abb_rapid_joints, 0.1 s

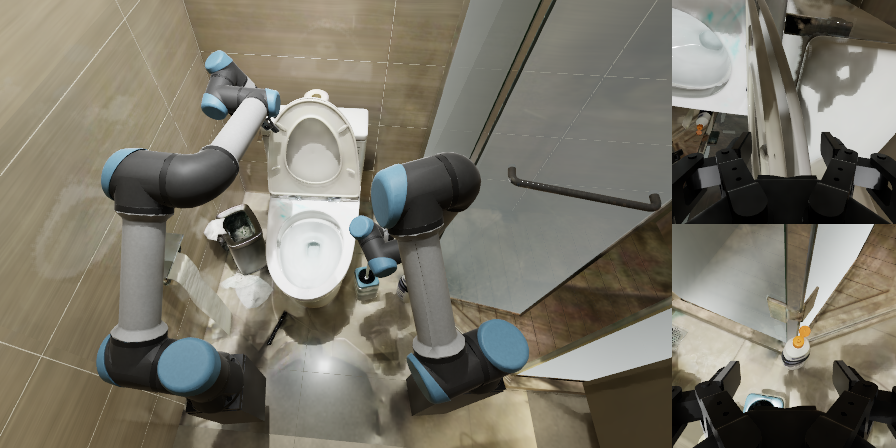R joints -164 -45 126 -172 -124 -271, 444 -227 486, 16 -54 -83, -96 -29 0, 80. L joints -192 -41 53 -114 -116 -106, 833 194 774, 8 -47 -88, 100 3 7, 62. Camera -186 43 1641, 55 -4 -84, -6 -100 0
T_ROB_R: MoveAbsJ [-164.0,-44.8,126.4,-172.0,-124.0,-270.8], vmax, fine, tool0;
T_ROB_R: g_MoveTo 80.3;
T_ROB_L: MoveAbsJ [-192.2,-40.6,52.9,-113.9,-116.4,-105.8], vmax, fine, tool0;
T_ROB_L: g_MoveTo 62.1;

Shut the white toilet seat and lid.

T_ROB_R: g_MoveTo 80.5;
T_ROB_L: MoveAbsJ [-192.4,-40.1,53.4,-114.4,-116.3,-106.0], vmax, fine, tool0;
T_ROB_L: g_MoveTo 61.9;
